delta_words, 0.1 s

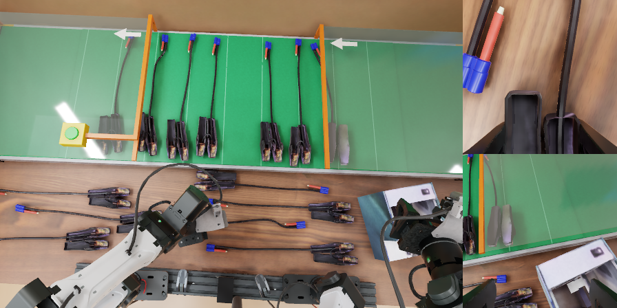R 374 577 39, 18 64 74, 97 0 -24, 67. L -71 840 20, 29 95 9, 24 1 -97, 47. Camera 858, 2 97 25, 100 -2 0

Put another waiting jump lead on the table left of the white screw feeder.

R right 0 tipaway 0 L right 1 up 1 near 4 tipnear 1 cw 1 tipright 1 close 17
